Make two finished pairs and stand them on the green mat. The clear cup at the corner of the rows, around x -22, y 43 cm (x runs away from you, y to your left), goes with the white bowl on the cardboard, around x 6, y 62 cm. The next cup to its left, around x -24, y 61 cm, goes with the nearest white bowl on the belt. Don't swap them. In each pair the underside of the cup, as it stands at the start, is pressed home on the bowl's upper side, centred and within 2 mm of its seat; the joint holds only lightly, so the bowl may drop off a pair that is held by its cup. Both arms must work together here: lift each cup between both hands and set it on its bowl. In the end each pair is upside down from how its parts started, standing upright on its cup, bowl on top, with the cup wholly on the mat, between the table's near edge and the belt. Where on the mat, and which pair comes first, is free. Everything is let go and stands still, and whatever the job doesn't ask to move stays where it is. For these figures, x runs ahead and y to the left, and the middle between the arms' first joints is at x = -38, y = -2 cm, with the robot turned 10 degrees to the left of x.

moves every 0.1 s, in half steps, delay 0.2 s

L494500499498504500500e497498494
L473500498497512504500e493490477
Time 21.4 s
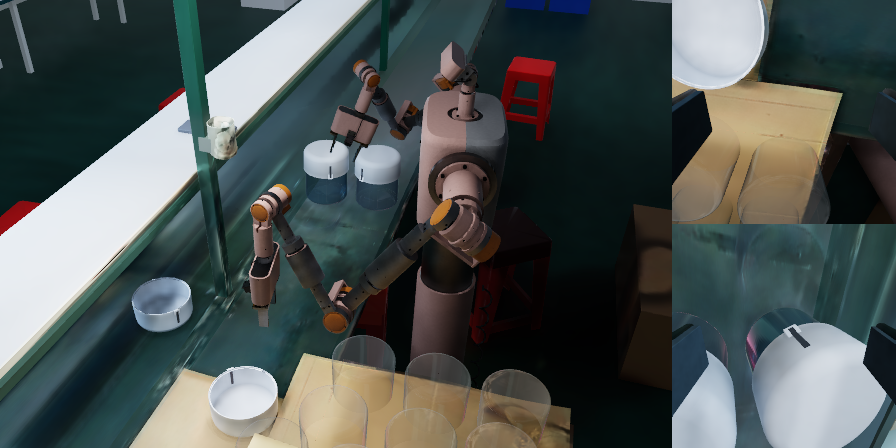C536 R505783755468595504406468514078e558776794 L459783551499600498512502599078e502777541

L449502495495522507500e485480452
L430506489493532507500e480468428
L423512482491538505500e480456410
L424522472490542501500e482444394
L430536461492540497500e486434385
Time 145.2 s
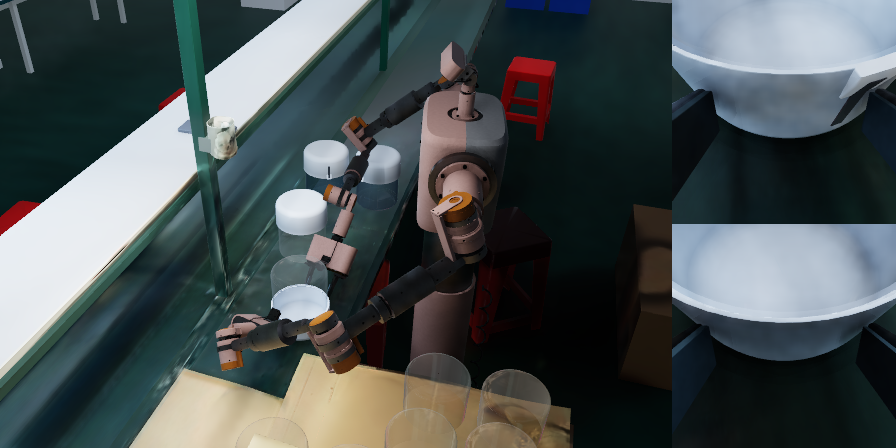C536 R485831628464571439414499551071e525769754 L465832591539559570587500451070e497747501

R495466493 L505468507
R495462493 L507464507
R495460493 L507464505
R495458493 L505462505
R495460493 L505464507
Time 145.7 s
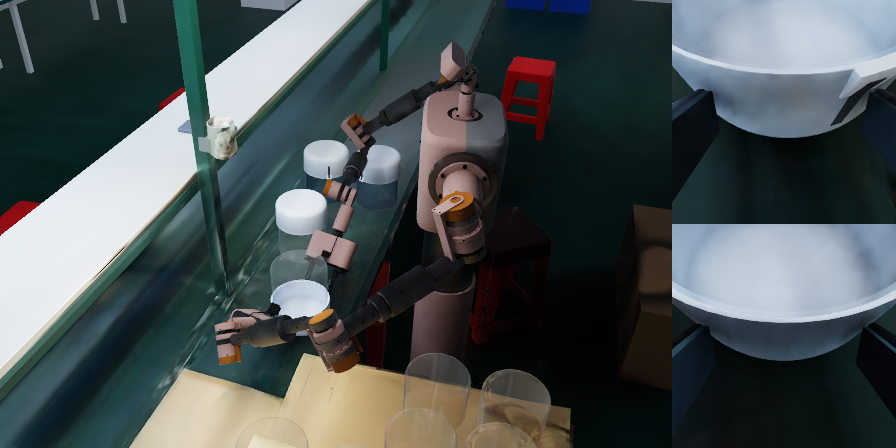C536 R485826628464571439414500551070e524767755 L465826591540560570587500451070e497745499

R495472493 L507476507
R495484493 L507488507
R495488493 L507492507
R495488493 L507492505
R495490493 L505492507
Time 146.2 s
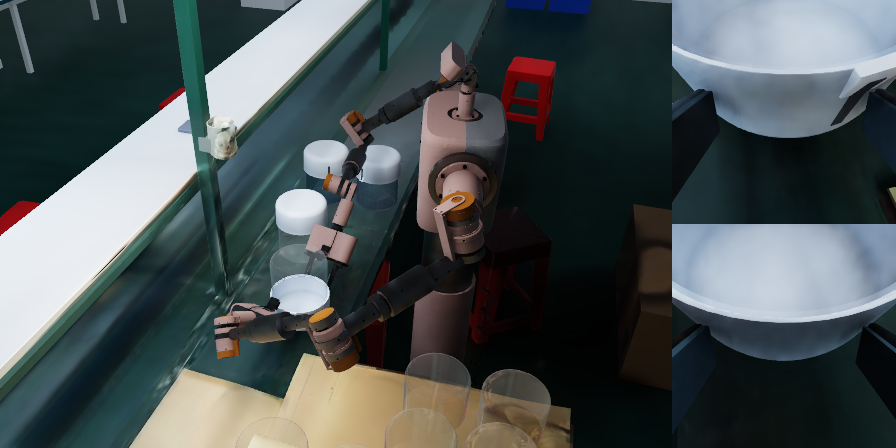C536 R485822628464571439414500551070e523765755 L465823591540560570587500451070e497742498

R495490493 L505494507
R495488493 L507494507
R495488493 L507492507
R495490493 L507492505
R495490493 L507494507
R495488493 L507492507
R495488493 L505492507
R495490493 L505494507
R495478493 L507482505
R495466493 L507468505
R495458493 L507462507
R495466493 L507470507
R495468493499500504500 L505470507504502499500
R495462493 L507466507506500499500
R495458493 L507462505
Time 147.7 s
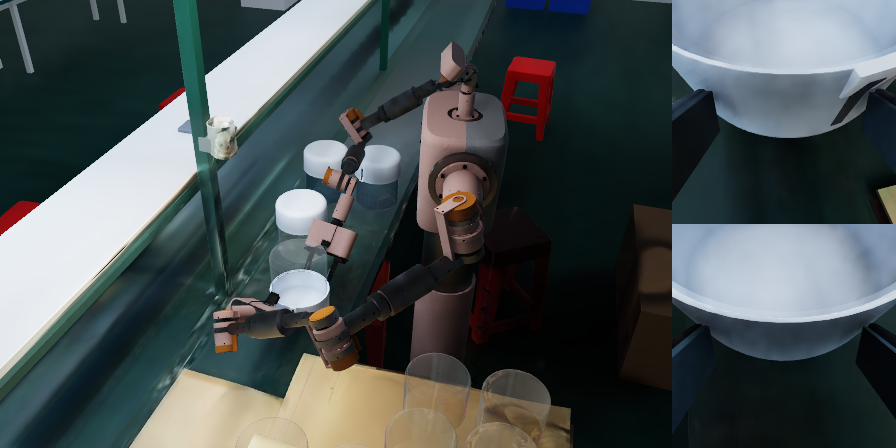C536 R485816628464571439414500551070e521762755 L465817591540560570587500451070e497740495

R495458493 L507462505
R495460493499500504500 L507462507506502499500
R495460493 L507462507
R495462493 L507466505
R495462493499500506500 L507466505506502503500
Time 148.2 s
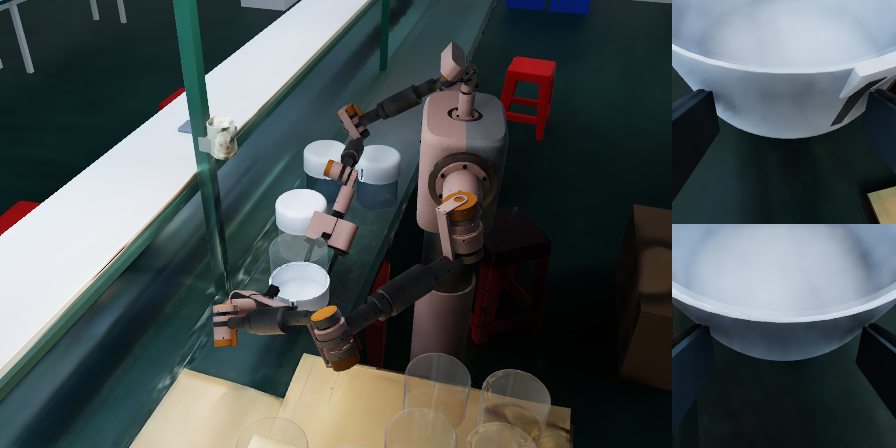C536 R485809628463571440414498551070e519759755 L465810591539558571587502451070e498737493

R495460493501500510500 L507464507509502505500
R495460493502500512500 L507462507511502505500
R495458491502498512500 L507462505511502507500
R495458491502498512500 L507462505511502507500
R497460490501500510500 L507464505511502505500
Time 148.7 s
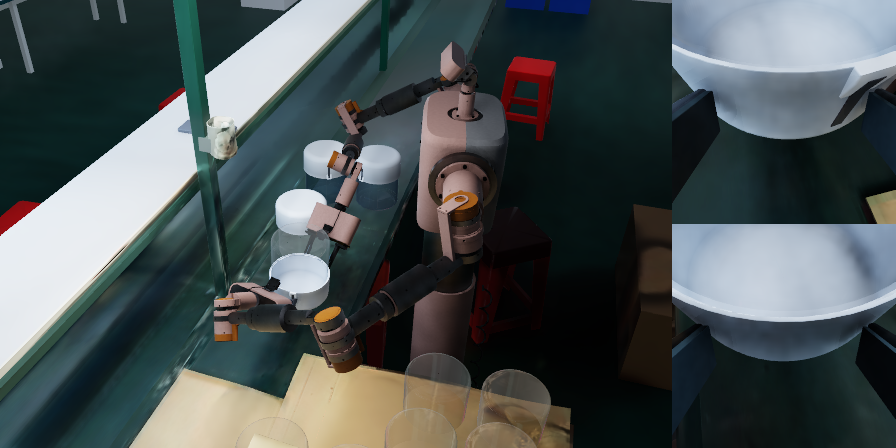C536 R485802628459570442414492550070e517756753 L465803591537557574587508451070e500735489

R497462490502500514500 L509464507513502508500
R497460490504498518500 L509462507516502512500
R499458492505498520500 L509462505516502512500
R499464490502498516500 L509468505513504508500
R499466490503498520500 L509468505515504510500
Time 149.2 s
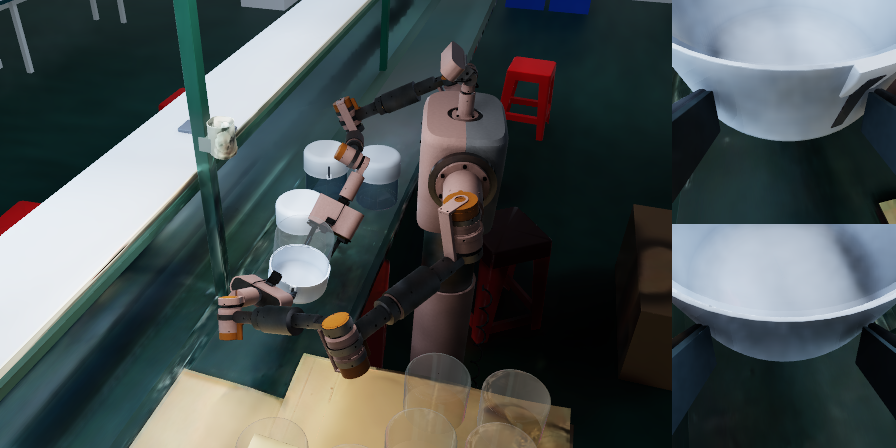C536 R485794628451568446416478549070e514751750 L465795591531552579585522452070e505735484

R497462490505498524500 L509466507518504516500
R499464490505498522500 L511470505516504514500
R499464490505496525500 L511468505518504516500
R499462490506496531500 L511466505523504521500
R501464490509494533500 L511466505525506523500
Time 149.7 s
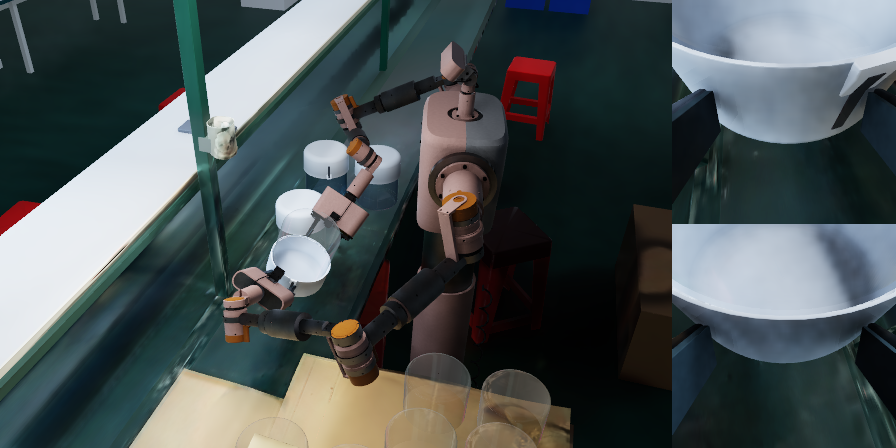C536 R485788627442563449420463547070e512748746 L465789591526547584581537454069e509736480

R502466488509494533500 L513470504525506521500
R501468490509494533500 L513474504523506523500
R501470490509492533500 L513476504523506523500
R499472490509492533500 L511478505523508523500
R501474490509492533500 L511480505521508523500
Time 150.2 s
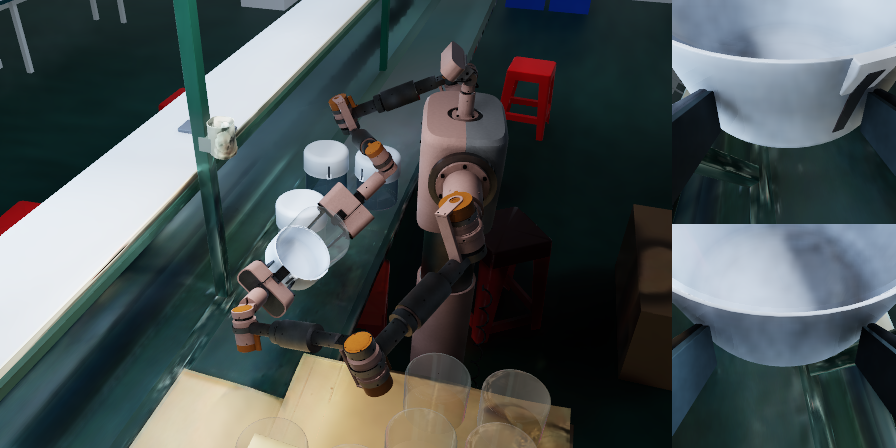C536 R485782627428550452432438539070e510745741 L465783591520535592568562462069e515740476

R501476490509490533500 L513482504521508521500
R501480490508490531500e503510494 L513484504521508521500
R501482490510490531500e505516495 L513486504521508523500
R501482490510490531500 L513488506521510523500
R501484490510490533500 L513488506519510524500
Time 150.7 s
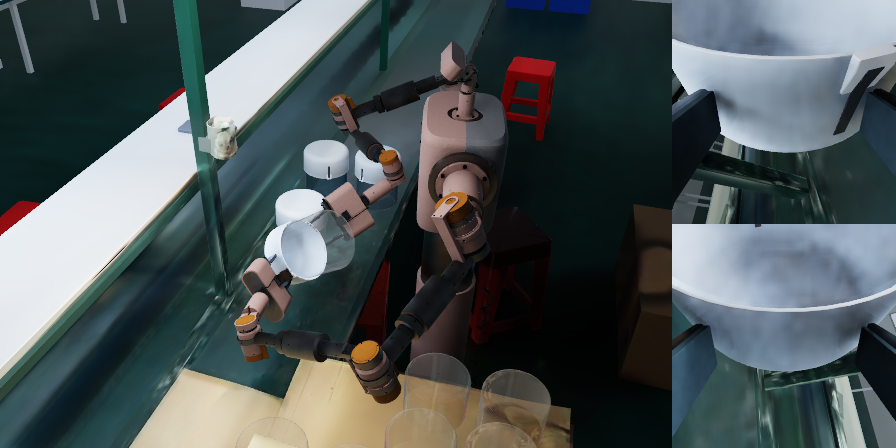C536 R484778627420533451449418528069e510744738 L464778591517522596550582472069e519745475

R501486492510488533500 L511490505519510524500
R501488492510488531500e505512509 L513490504519510524500
R501488492512488531500e508520513 L511494507519510524500
R499490492512488531500 L511496507517510524500
R499492492512488531500 L511496507517510524500
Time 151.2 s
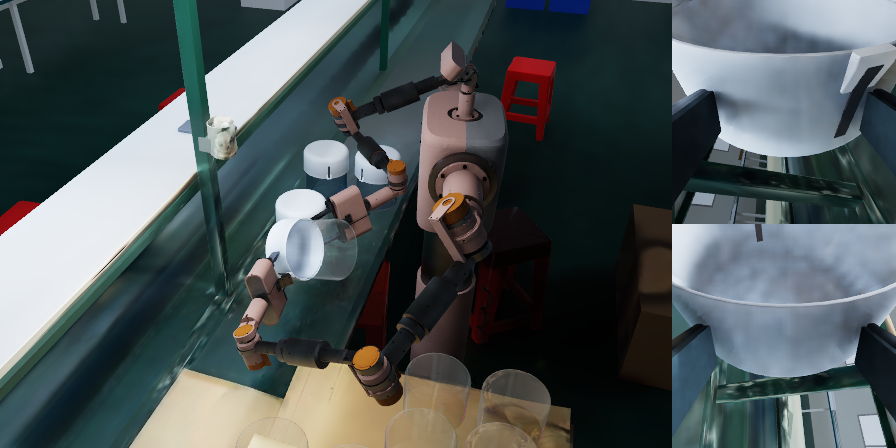C536 R484776627417517447471405515069e510745738 L464776591519510598527595485069e519751477

R499492492514488530500 L511496507518510526500
R499494492514488528500e505510520 L511498507518510526500
R499494490514486528500e507516525 L511500505516510526500
R497496492514486528500 L511502507515510524500
R497494494514488528500 L511500507514510526500
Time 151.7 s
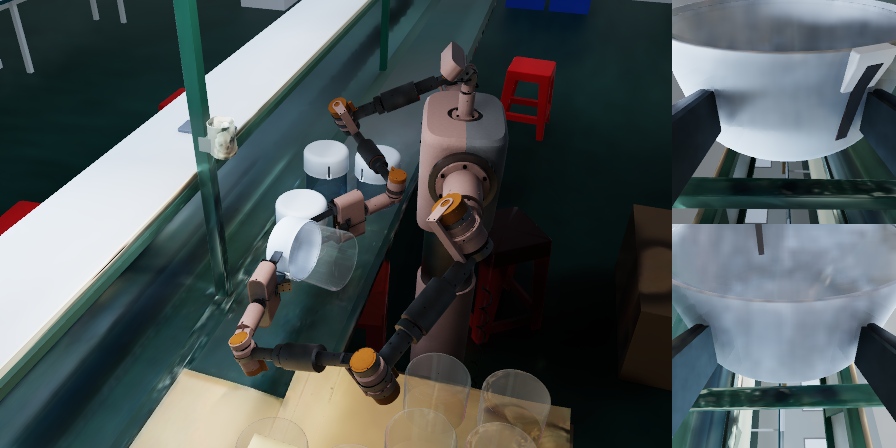C536 R484775626420503440496400501069e510745741 L464775591523501597502600498069e518756482

R497494492514488528500 L511500507514512526500
R497494492516488528500e501498520 L511500507514512526500
R497494492518486528500e503500524 L509502507514510526500
R495494493516488526500 L509502507512510527500
R493494493516488528500 L509502507512510527500
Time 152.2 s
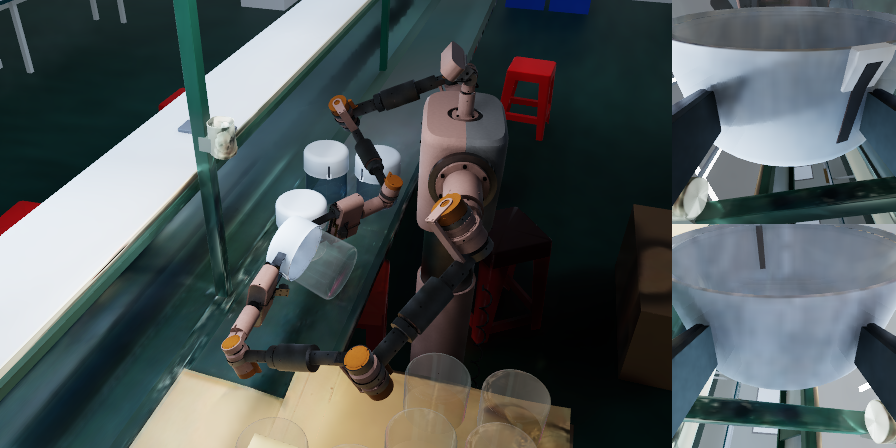C536 R483775626428494431520403487069e510743746 L464775591530496595477597511069e515759487

R495494493518488528500 L507502507512510529500
R495494491518488526500 L507502507510510529500
R495492491518488526500e498480516 L507500507510508527500
R493492491520488526500e498482518 L507500507510508527500
R491490491519488524500 L505502507510508529500
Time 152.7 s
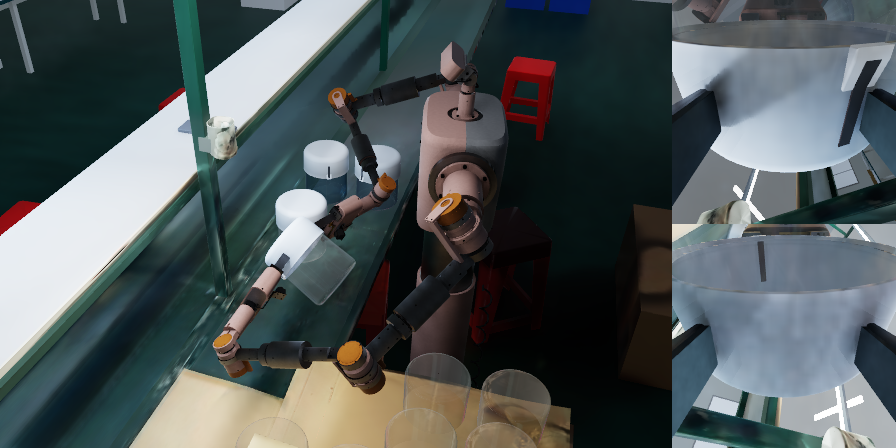C536 R483775626437491423544414475069e509737749 L464775591537496593454586523069e511761492

R491488491520488526500 L505500507508508529500
R490490489520490526500 L505500505508508529500
R490490489520490526500e494468503 L505500505508508529500
R492490487519490524500e497466504 L503500506508506529500
R490488489519490524500 L503498506506506527500
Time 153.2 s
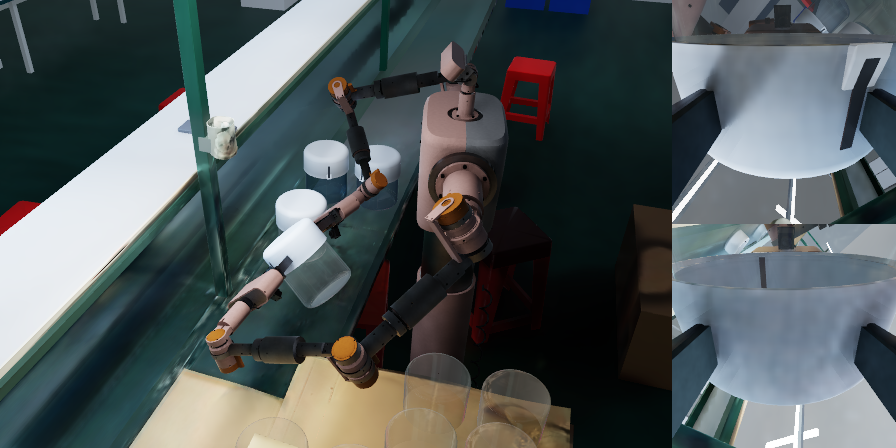C536 R482776626449495414566433465069e507728753 L464775591543500590432566533069e508761495

R490486489521490523500 L503498504506506527500
R492486489521492523500 L503498504506506529500
R492484489521492523500e497454496 L503496504506504529500
R495486491523492523500e500454498 L503498504504504530500
R493486493523492521500 L504498503504504530500
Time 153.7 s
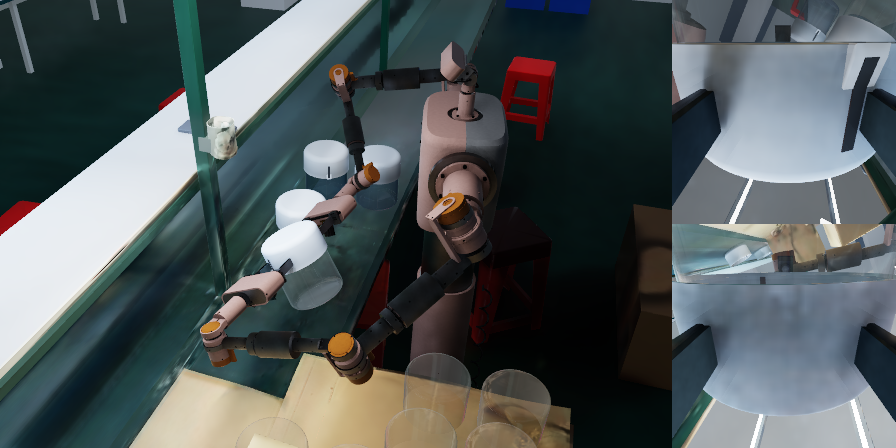C536 R481776625456503410579453459069e506717752 L464775591545506589419546538069e506759496

R493484491523492521500 L504498503504504530500
R495484491523494521500 L502498502502504530500
R495484491523494521500e503440479 L502496502502502530500
R495488491525494519500e505442479 L504498501502502528500e509500489
R495492491526494517500 L504502501500502528500
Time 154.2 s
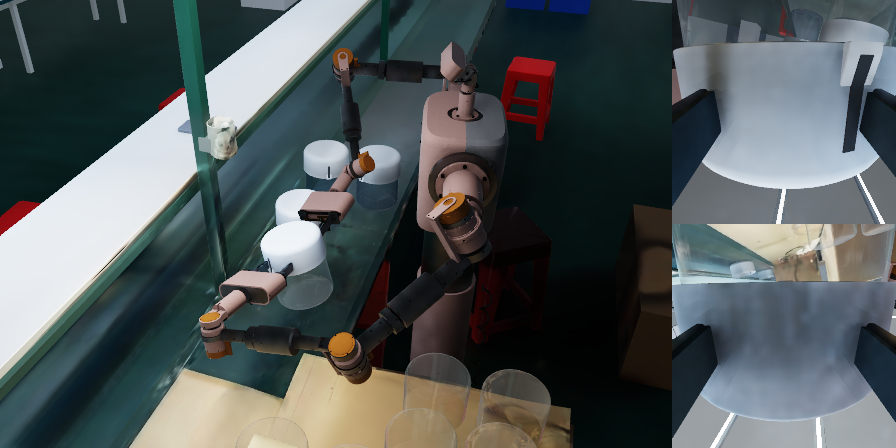C536 R480776626460518410588481457069e507701748 L464776590543519588410518540069e507757494

R497502490522496513500 L504512501499500524500
R497512490519496509500 L504520503496500519500
R497518490517496506500e504484481 L504526503496500515500
R495508491511498505500e500500500 L503516504497502508500
R495506491506500501500 L504516503498502502500
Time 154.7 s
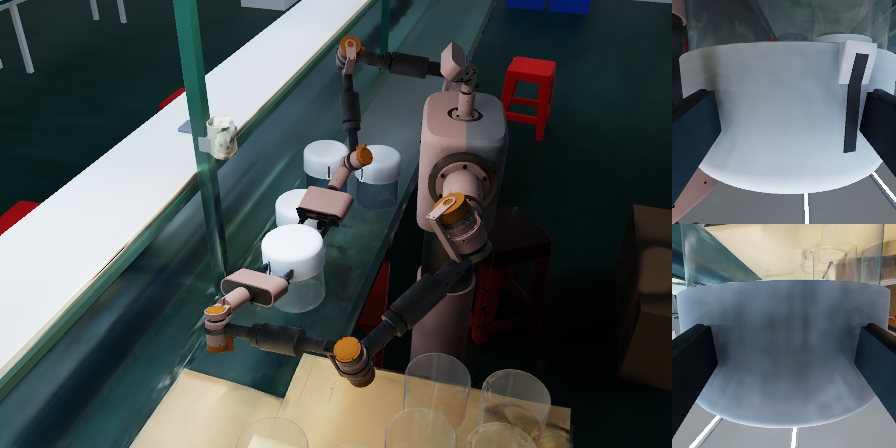C536 R479779626461533414591496458069e508690742 L463780590539529588408502540068e509757490

R497514490504498499500 L505520505498500502500
R497518492504498499500e496518503 L505524505496500503500
R495520493506498499500e496520503 L505524505496500503500
R497518490506498499500 L503524506496502503500
R495518491504500499500 L505524505496502503500
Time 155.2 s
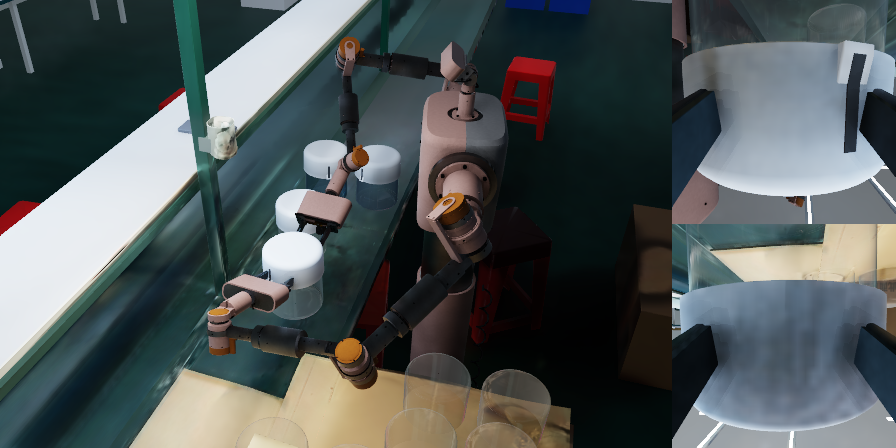C536 R479786626463540416591498459069e508692741 L463786589537534586408500539068e510757490

R497514492504500501500 L505520505
R497514492504498501500e496520503 L505518505500500500500
R497518490e493530511 L505520505498500500500
R495518493500500500500 L503524506
R497520492502500500500 L503524506498502500500
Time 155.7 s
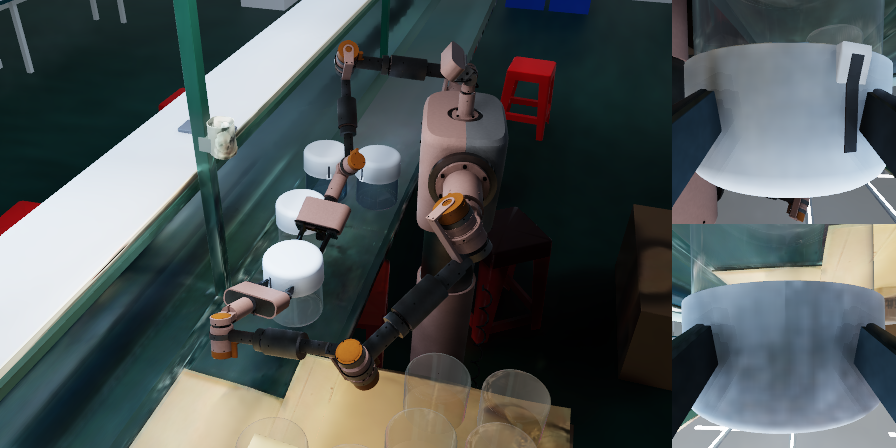C536 R479793626464546419591499459069e507695740 L463793589536539585408500539068e510758490

R495520493 L505524507
R497520492502498502500e497528504 L505522505500500500500
R497518492502498500500e497528506 L505520505500500500500
R497510492 L503514506
R497508494 L503510506
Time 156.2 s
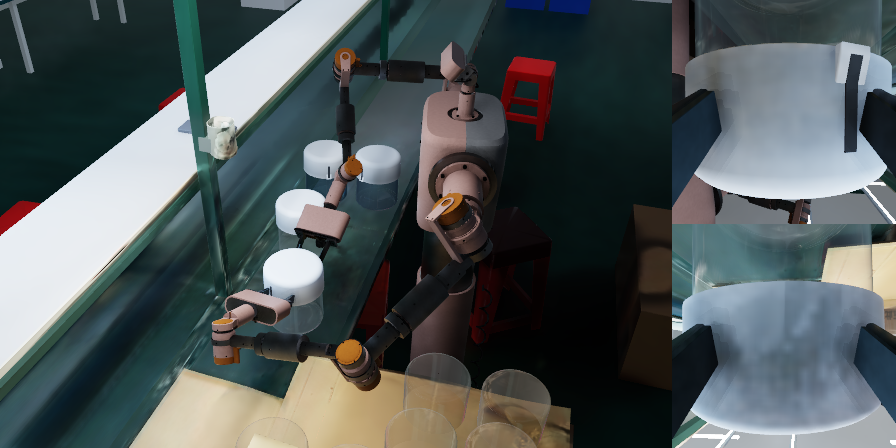C536 R479800626466549420592498460069e506701740 L463801589535542584408500538068e511760491

R499506496 L503508506
R499506496 L501506504
R499504496e498526516 L500504502
R500504498e498528518 L500504502
R500498500498500502514 L498500500502502500514
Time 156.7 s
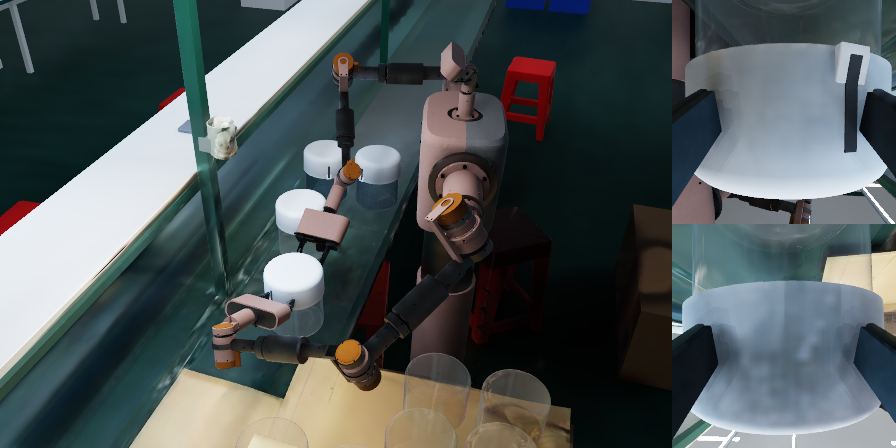C536 R479804626466549420592499460068e505705742 L463804589536542584408500539068e510761493

R502496502 L497496496
R505496507 L495498491
R506498513 L492498485
R509496519e504506530 L489496479
R509492523e505504536 L489492475
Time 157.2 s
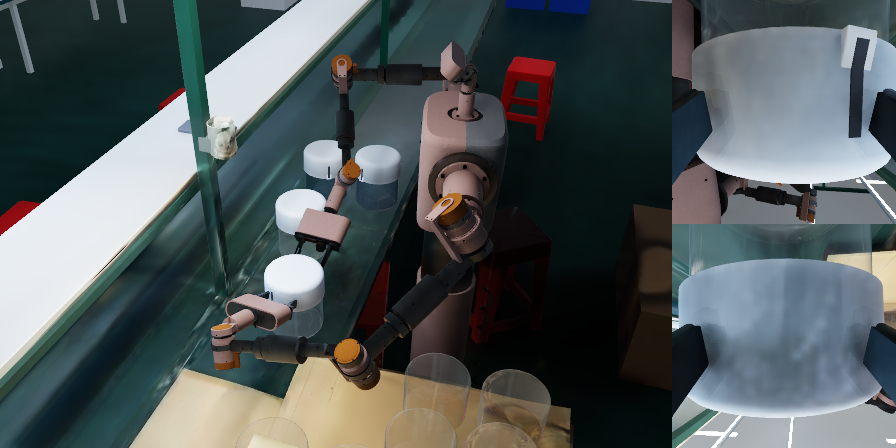C536 R480803626465547419592500460078e505708744 L464804589538540583409500541078e510761493

R504494516 L492494485
R506490513 L490488487
R508482515 L490482483
R506480517 L489480481
R504476514 L492476485
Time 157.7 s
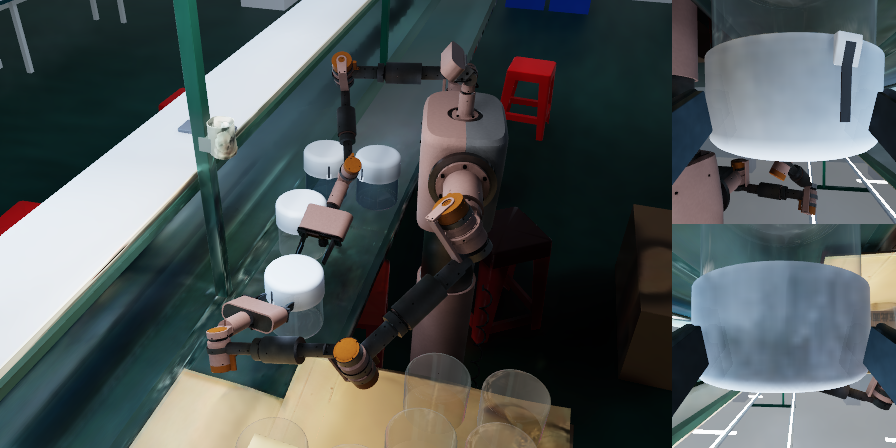C536 R482800631465547419592500461078e506707750 L462801584538540583409500541078e509759493

R503472508 L495472491
R503470506 L495470493
R503470506 L495470493
R503470508 L495470493
R503472506 L495472495
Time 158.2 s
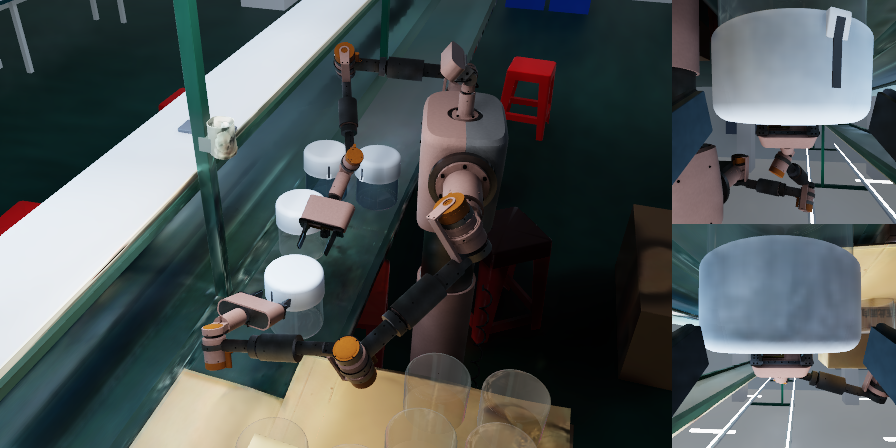C536 R483794633465547419592501461078e507701752 L460796582538540583409500541078e509757491

R501484504 L496484497
R500496502 L498494498
R500500500
hold
hold
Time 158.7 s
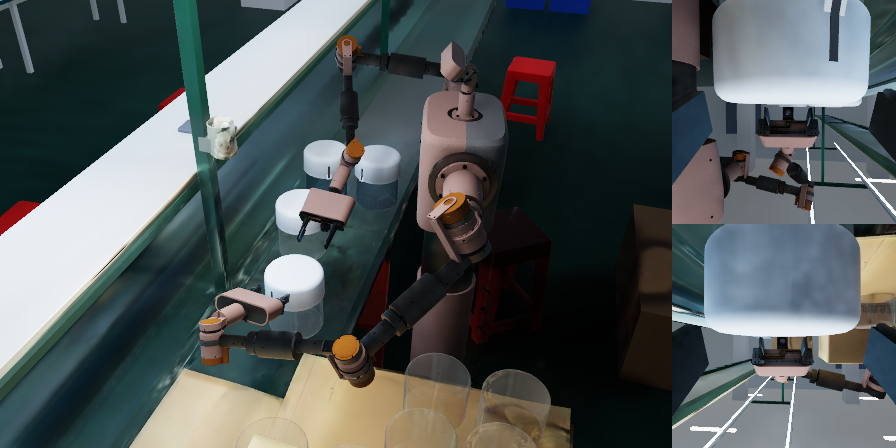C536 R483790634465547419592501460078e508696753 L460792581538540583409500541078e509755490

hold
hold
hold
hold
hold
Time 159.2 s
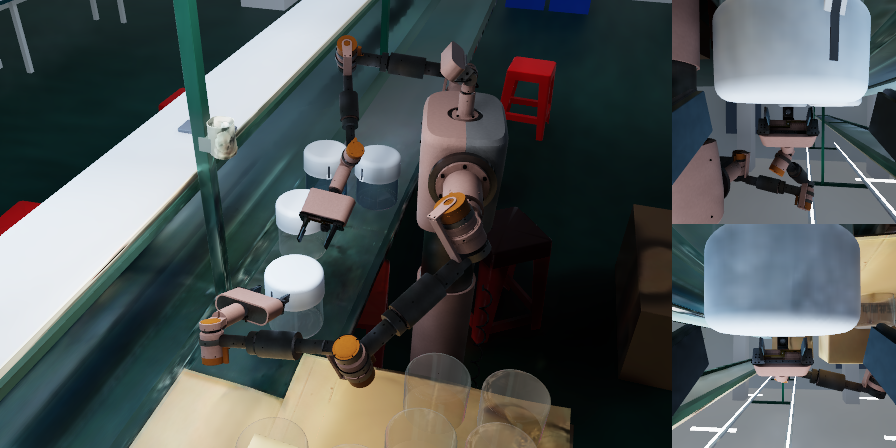C536 R483790634465547419592501460078e508696753 L460791581537540583409500541078e509755490

hold
hold
hold
hold
hold
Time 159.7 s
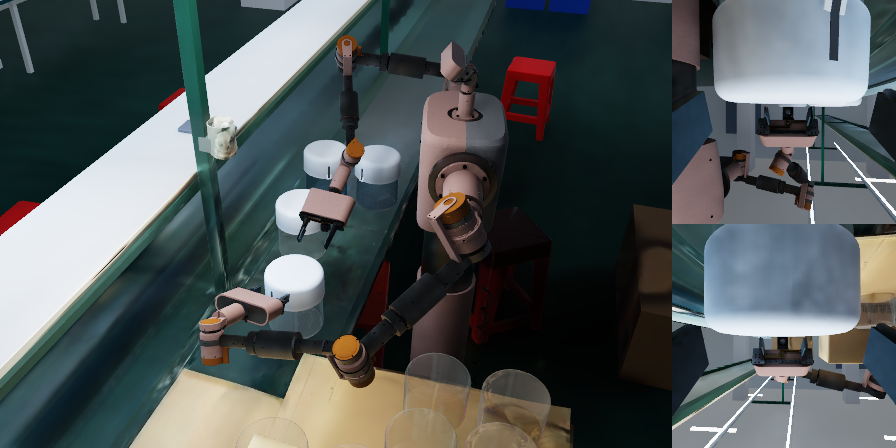C536 R483790634465547419592501460078e508696753 L460791581537540584409500541078e509755490

done
